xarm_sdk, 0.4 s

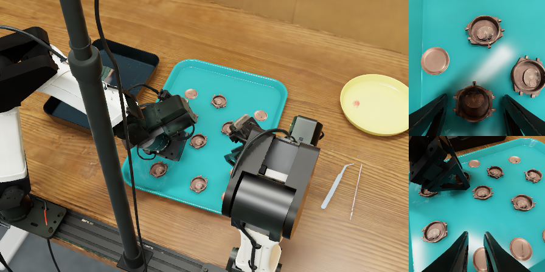R 259 -121 69, 29 77 -57, 93 -36 -3, 14. L 279 35 19, 56 0 -83, -2 -100 -2, 58. Camera -343 -303 999, 55 22 -81, 38 -93 0
right.set_servo_cartesian([258.5, -121.1, 69.2, -177.4, -55.4, 66.5])
right.set_gripper_position(127)
left.set_servo_cartesian([279.4, 34.9, 18.8, -178.9, -33.8, -1.8])
left.set_gripper_position(526)

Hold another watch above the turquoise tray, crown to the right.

right.set_servo_cartesian([258.6, -121.2, 69.2, -177.3, -55.4, 66.5])
right.set_gripper_position(124)
left.set_servo_cartesian([280.3, 33.7, 19.9, -179.4, -33.8, -1.3])
left.set_gripper_position(241)
